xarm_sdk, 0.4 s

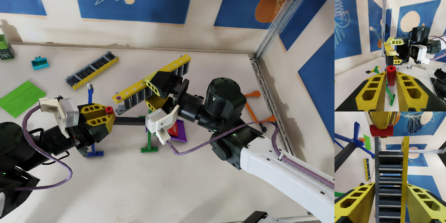R 327 -31 280, 53 84 -8, 7 6 100, 54. L 264 58 263, 47 -87 11, -88 -47 10, 16. Camera -1 -2 699, 53 -14 -84, -8 -99 12
right.set_servo_cartesian([326.7, -31.0, 279.7, 94.7, -1.5, 147.6])
right.set_gripper_position(494)
left.set_servo_cartesian([264.4, 57.6, 263.2, 43.2, -81.5, 75.0])
left.set_gripper_position(148)

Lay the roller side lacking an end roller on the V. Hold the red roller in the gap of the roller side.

right.set_servo_cartesian([326.5, -31.3, 277.4, 95.3, -1.9, 147.7])
right.set_gripper_position(383)
left.set_servo_cartesian([260.5, 57.9, 283.8, 16.4, -79.0, 101.4])
left.set_gripper_position(13)
